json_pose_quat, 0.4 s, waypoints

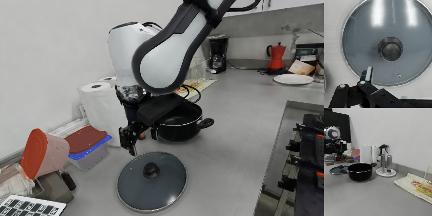R 573 343 146, 1 1 -100, 1 100 1, 84. Camera 248 597 473, 61 -66 -44, -77 -63 -12
{"arm": {"position": [0.573, 0.343, 0.146], "rotation": [0.003, 0.005, 1.000, 0.007], "gripper": 0.084}}

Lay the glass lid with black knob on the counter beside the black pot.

{"arm": {"position": [0.567, 0.337, 0.151], "rotation": [0.000, 0.006, 1.000, 0.001]}}
